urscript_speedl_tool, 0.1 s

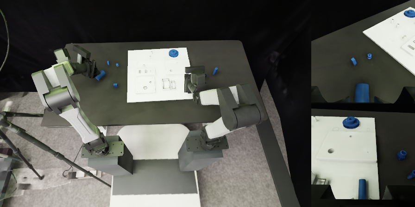R 180 812 530, -8 57 81, 99 0 10, 27. L -343 762 600, 48 56 67, 81 0 -58, 45. Camera 830, -1 89 46, 100 1 0

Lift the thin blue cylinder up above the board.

speedl(in_tool([0.000, 0.000, 0.000, 0.00, 0.00, 0.00]), a=5) # right
rq_move(164) # right
speedl(in_tool([0.008, 0.026, 0.015, -0.09, 0.00, 0.08]), a=5) # left
rq_move(102) # left
